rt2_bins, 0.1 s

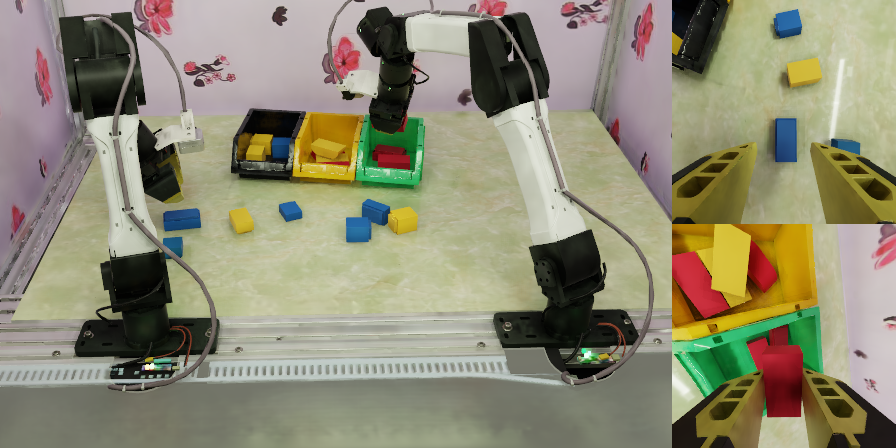R 488 -83 111, 48 1 -88, 84 -30 45, 31. L 301 300 76, 9 -48 -87, -99 -16 -1, 52. Camera -835 50 748, 83 -2 -55, -2 -100 0

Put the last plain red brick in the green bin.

0 134 127 122 133 126 125 201 130 126 120 127 126 128 110
